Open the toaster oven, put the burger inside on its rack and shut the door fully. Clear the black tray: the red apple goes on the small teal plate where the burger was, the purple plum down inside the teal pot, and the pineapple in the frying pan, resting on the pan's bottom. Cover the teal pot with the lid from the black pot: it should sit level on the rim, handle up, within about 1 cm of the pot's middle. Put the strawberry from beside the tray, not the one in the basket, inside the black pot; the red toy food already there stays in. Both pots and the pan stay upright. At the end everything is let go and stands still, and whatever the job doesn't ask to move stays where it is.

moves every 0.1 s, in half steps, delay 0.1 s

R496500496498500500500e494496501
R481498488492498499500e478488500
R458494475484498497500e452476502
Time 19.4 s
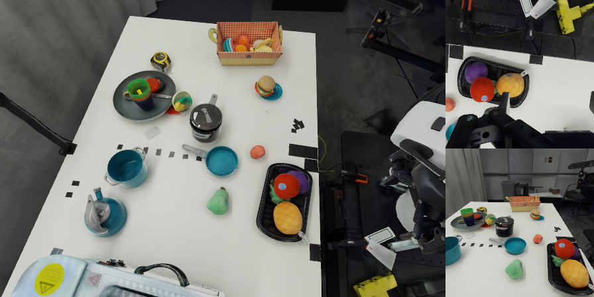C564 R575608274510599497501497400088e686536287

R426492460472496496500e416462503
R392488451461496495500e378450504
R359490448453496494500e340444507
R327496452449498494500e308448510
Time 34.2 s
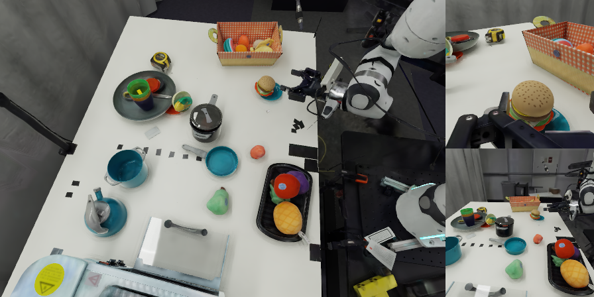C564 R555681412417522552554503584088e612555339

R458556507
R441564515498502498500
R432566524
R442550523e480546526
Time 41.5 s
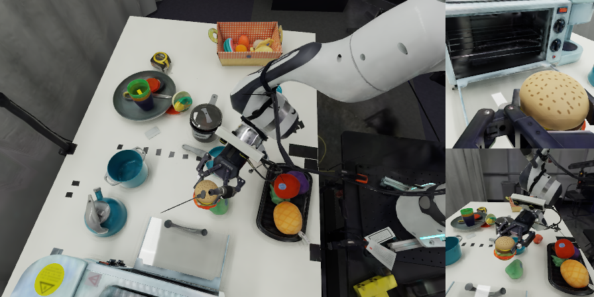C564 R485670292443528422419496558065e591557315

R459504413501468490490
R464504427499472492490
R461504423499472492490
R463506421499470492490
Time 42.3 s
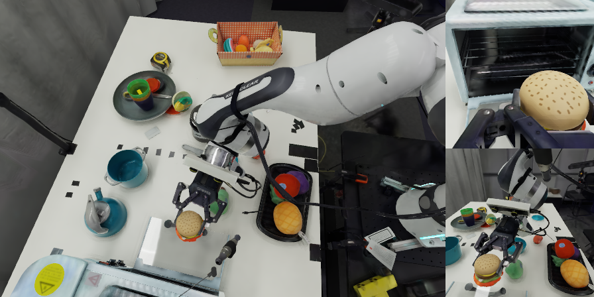C564 R476668270464530412407497537065e583564309

R478506450499478492490
R480506455499480492490
R485506461499482492490
R487506467499484492490
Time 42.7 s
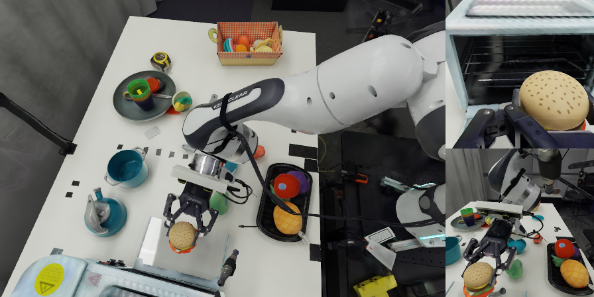C564 R473668264471531409405497530065e580568308

R492506471499486492490
R492506473499486492490
R494506472499488490490
R494506472499488490490
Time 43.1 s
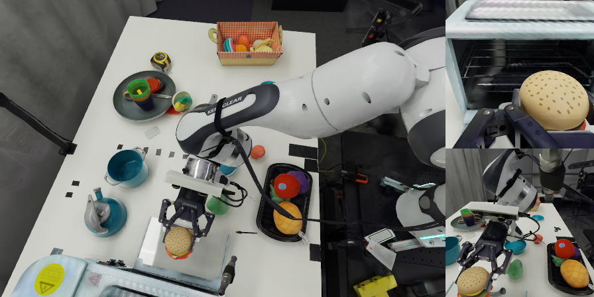C564 R471668261474530408404497526065e579570307

R496508476499488492490
R498508480499490492490
R499508486501490492490
R501508490501492492490
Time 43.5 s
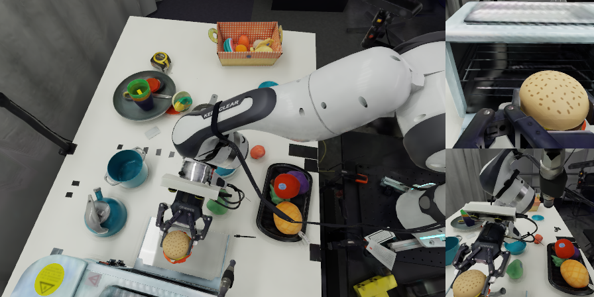C564 R470668259476530408403497524065e578571306

R503508490501492492490
R503506490499492492490
R501506492499494492490
R499506494499496494490
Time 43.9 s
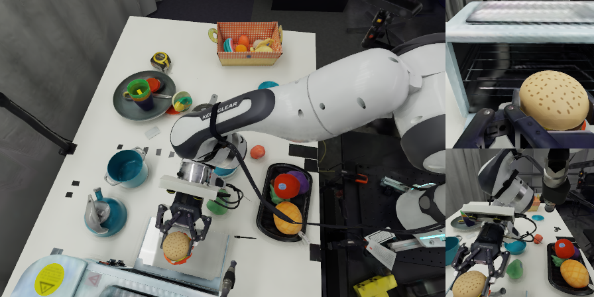C564 R471668258479530407402499522065e578572306

R500506498
hold
hold
R502498504
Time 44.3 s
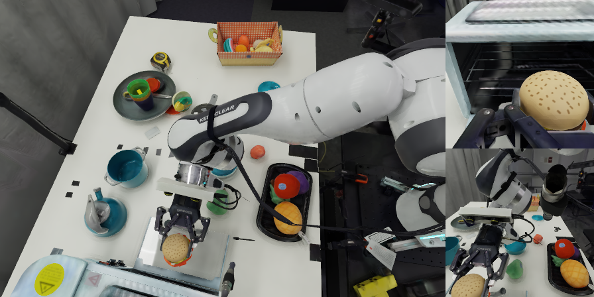C564 R470669258480531407402501521065e577574306

R502496502
hold
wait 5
R495498470
R489498443
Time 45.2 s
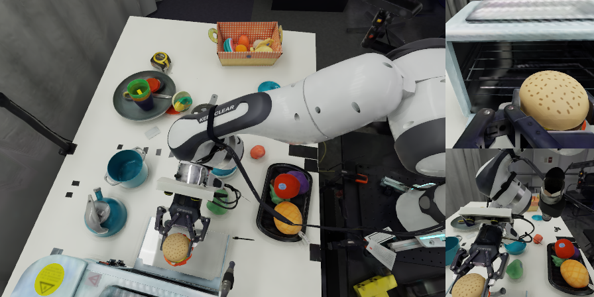C564 R470669258481531407402501521065e577574305

R486498427
R477498412
R468498406500508502490
R470500430500508502490
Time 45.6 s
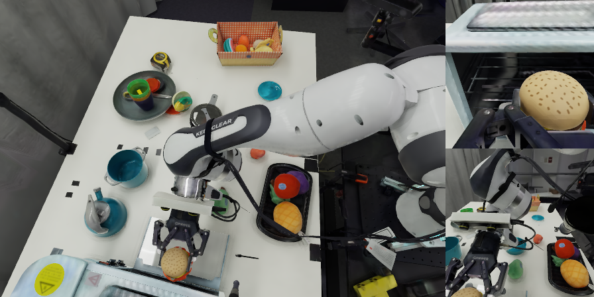C564 R470669246483532407402501518065e576574301

R468502430498508502490
R466502429496508502490
R464506431492510503490
R464514429492510503490
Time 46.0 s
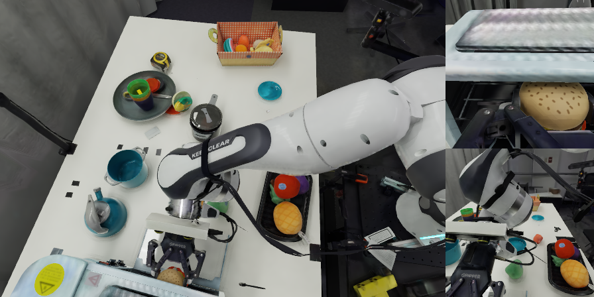C564 R468668235483532407402500518065e575574296

R468516451492508501490
R470516474494508501490
R473510492494508501490
R474506500494508502490
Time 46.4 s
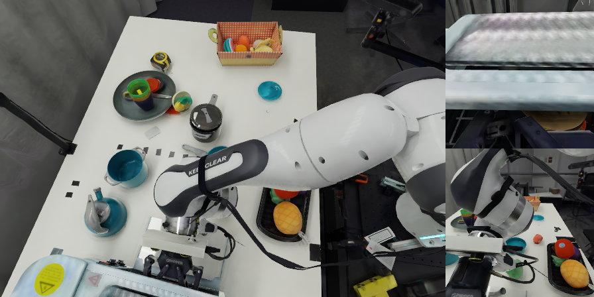C564 R467670228483531406402501518065e574576294

R476504502494508502490
R478504502494508502490
R482506502496508502518
R488506501496504502518
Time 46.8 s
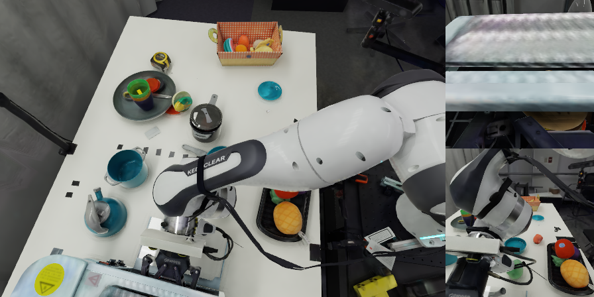C564 R465670229481530406402501521065e574577294

R494502501498502502518
R496500500500500502512
hold
hold
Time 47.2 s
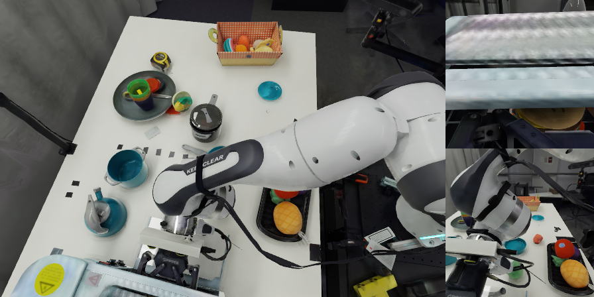C564 R464670229479528406402501522083e573579294

R504500498
R504502500
R504502500
R504502500
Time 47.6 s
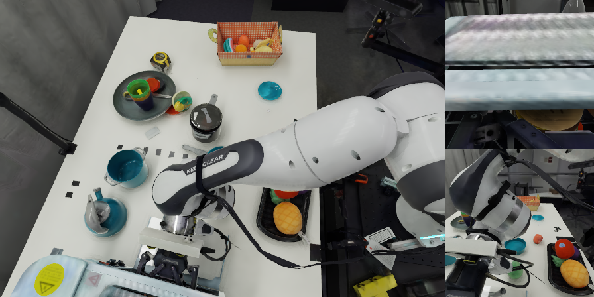C564 R463670229479528406402500522083e573579295

R504502500
R510500529
R517500559502502500500
R519500565
R529496580504502498492
R537490587504500498492
R540484571504498498492
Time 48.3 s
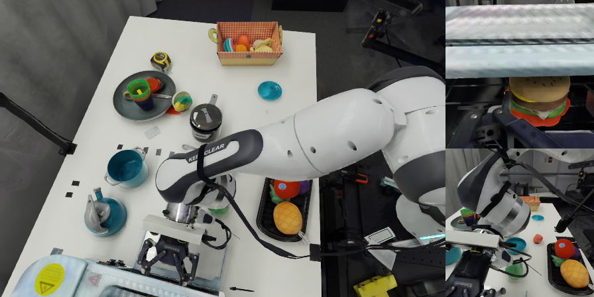C564 R463672239476530408403500525075e574578298

R541480577504496498494
R541480581504496496495
R538482575504496496495
R535480581504496496495
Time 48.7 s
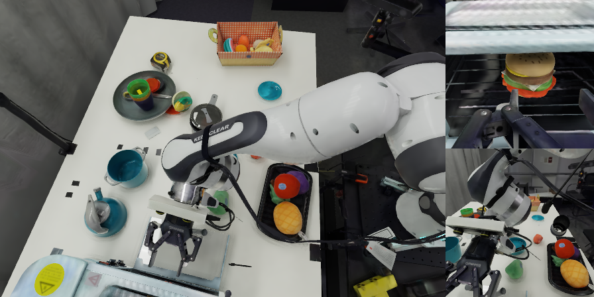C564 R464671251474531409404499527069e575575302

R531478584504496496495
R529478582504496496495
R527480560502496496500
R526482552501496494495
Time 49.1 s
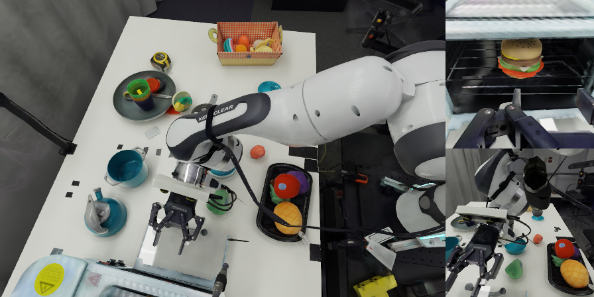C564 R465669263473532409404498528064e577574305

R526484542501496494495
R523484538503494494495
R523484536501494494500
R521482532501496494500
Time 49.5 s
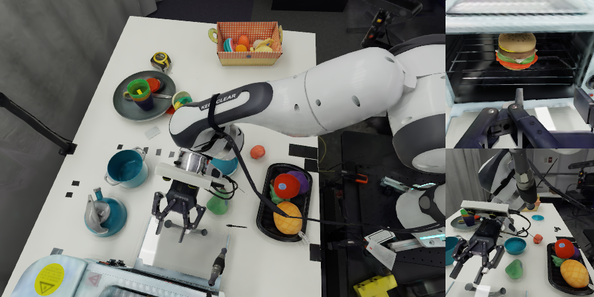C564 R466668268473533410404498528059e577573307

R518484529501496494500
R518484525501496494500
R518486523501494492500
R518484523501494492500
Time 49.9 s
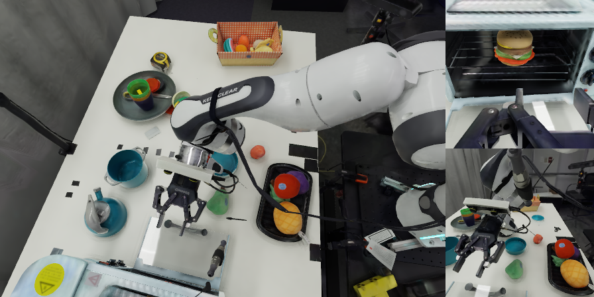C564 R466668272472533410404497529059e578573308

R516486523501494492500
R515486517499496492500
R515486511499496492500
R517488507499496492500
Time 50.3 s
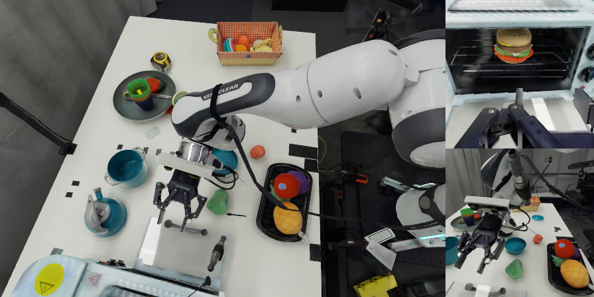C564 R466668274472534410404498529059e578573309

R516488505499494492500
R516488505499494492500
R512488505499496494500
R506490505
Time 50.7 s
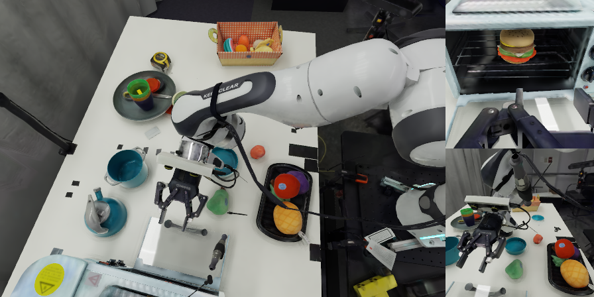C564 R467667274475534409404500527059e578573309

R504496502
hold
hold
R502504498
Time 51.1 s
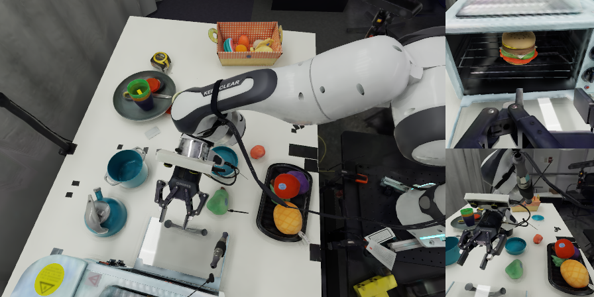C564 R468666274475534409404501527059e578572309

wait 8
R490518523506508499480
R480536546512514497480
R473548560516518495481
R468560571518522495474
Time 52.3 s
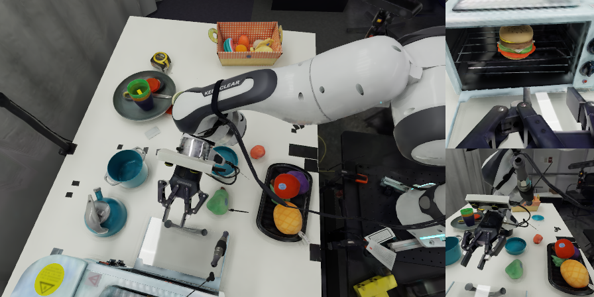C564 R467669279472538412405501530039e578572309

R464566571517524493479
R459564566517524493479
R456572550514522495481
R449580536512520497487
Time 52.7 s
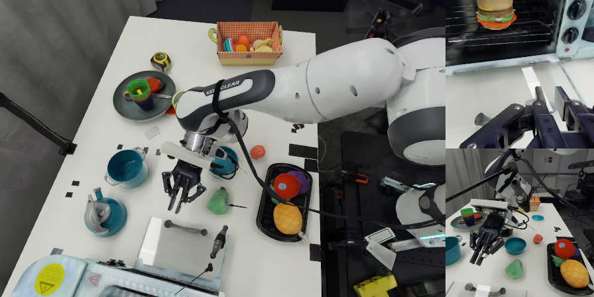C564 R465678289466547418408501539018e577575310

R446582525510516497487
R446590507506512499491
R445594493502510500494
R447590486500508502494
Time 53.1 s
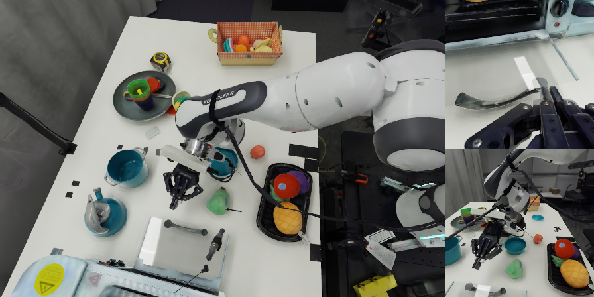C564 R462690290463550422410502543000e575582310

R453566492500506502500
R458538498500506502500
R452530480500506504500
R443530461500506504500
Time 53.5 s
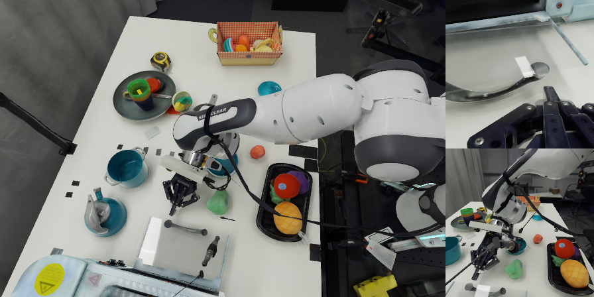C564 R459699288463550422410502543000e572590309

R449526462500506502500
R457522471500506502500
R462480481500508502500
R467438491500508502500
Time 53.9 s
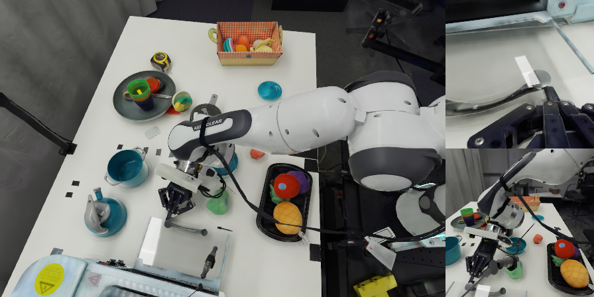C564 R456701282464551422410501543000e571593306

R469402487498508502500
R472380478500508502500
R479372460500506500500
R485372443
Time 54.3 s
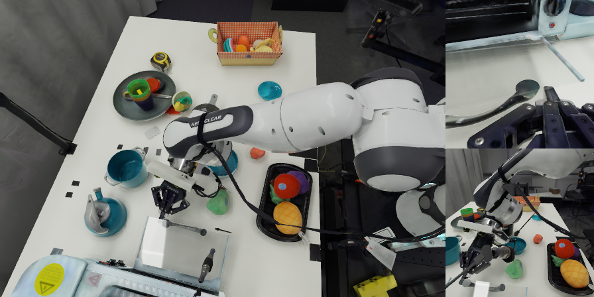C564 R452689281462550422410500544000e572588305

R486384429
R487398419
R487418413
R486432411
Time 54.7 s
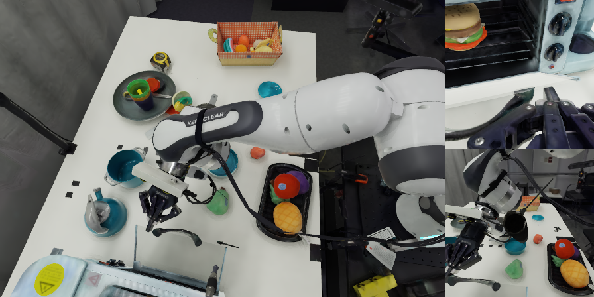C564 R449673270462550422410500544000e574579300

R490452427
R488466427
R486472423
R484480423498506500500
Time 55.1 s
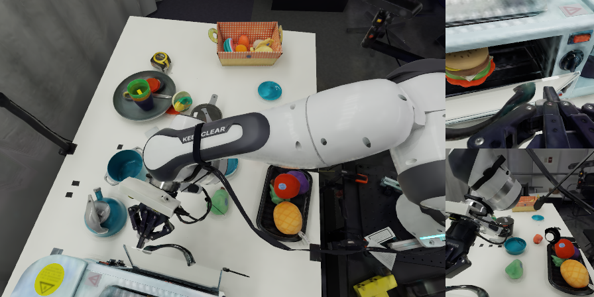C564 R447668259463551423410500543000e575575294

R480482423498506500500
R481484445498506500500
R483486467496506500500
R483486487496508502500
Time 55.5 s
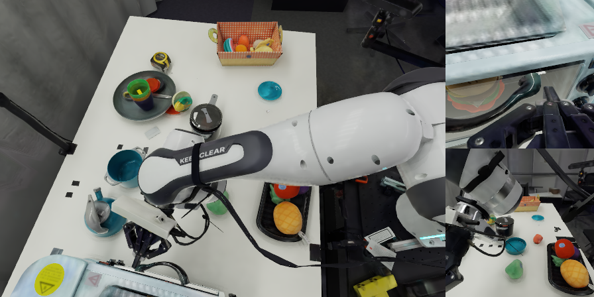C564 R447667250463552423410501543000e575575291

R484486495496506502500
R484486495496506502500
R486488495496506502500
R500480520500500500529
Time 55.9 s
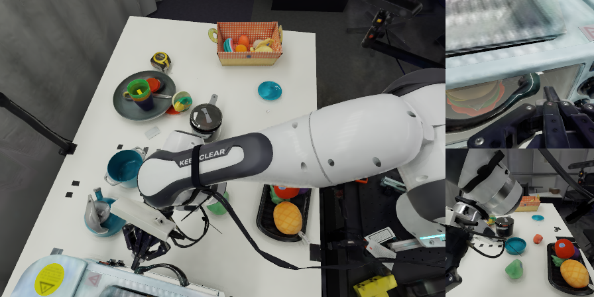C564 R446667250462551423410501544000e575574290

R518472545504492500529
R529470562508486497529
R556466570512480495540
R576466568513476493535
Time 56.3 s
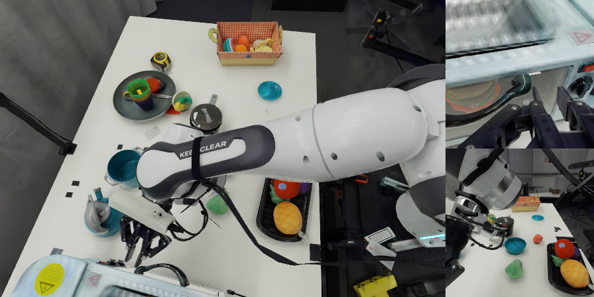C564 R447663256464552423409499542029e576572292

R587470557513478491530
R578480540509482491518
R575484532509484491536
R570490526509484493529
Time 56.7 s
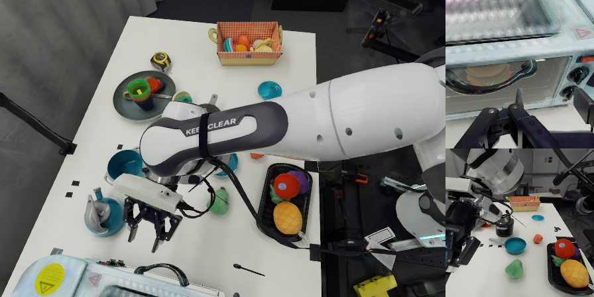C564 R454657262471556423406499535059e579567294

R566494527509486493529
R562496527507486493519
R556496525508488495507
R552498524508488495500
